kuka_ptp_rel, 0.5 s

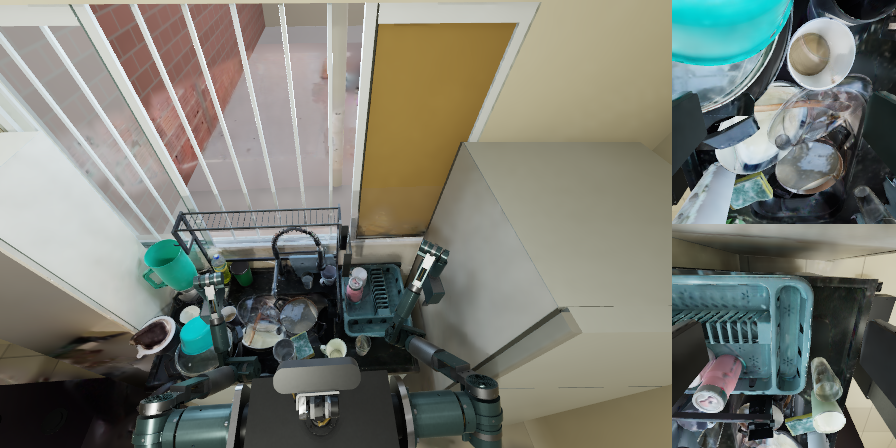R joints -52 106 112 -108 144 -134 -127, 430 -416 484, 0 2 -100, -100 -1 0, 80. L joints -113 -106 89 -112 21 131 -81, 435 431 389, 3 1 -100, 100 1 3, 80. Camera -73 -21 1544, 65 -4 -76, -6 -100 1

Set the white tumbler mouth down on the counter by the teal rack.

R: PTP_REL {A1 0.00, A2 -0.05, A3 -0.07, A4 0.00, A5 0.00, A6 0.00, A7 -0.02}
L: PTP_REL {A1 0.14, A2 0.67, A3 2.07, A4 -0.06, A5 -3.23, A6 -0.43, A7 6.64}
